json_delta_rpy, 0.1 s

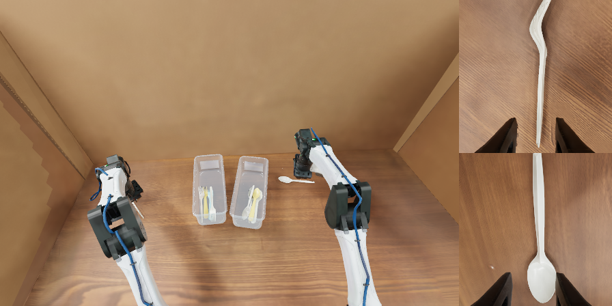R 561 -228 77, 28 -6 -96, -94 18 -29, 31. L 462 486 69, 15 17 -97, 68 -74 -3, 27. Camera -53 73 843, 71 0 -71, -3 -100 -4

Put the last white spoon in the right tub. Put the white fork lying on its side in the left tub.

{"right": {"position": {"x": 0.5, "y": 0.2, "z": -0.2}, "rotation": {"roll": 0.0, "pitch": -0.1, "yaw": -0.1}, "grip": 0.33}, "left": {"position": {"x": -0.3, "y": 0.0, "z": 0.7}, "rotation": {"roll": 0.2, "pitch": -0.1, "yaw": 0.0}, "grip": 0.29}}
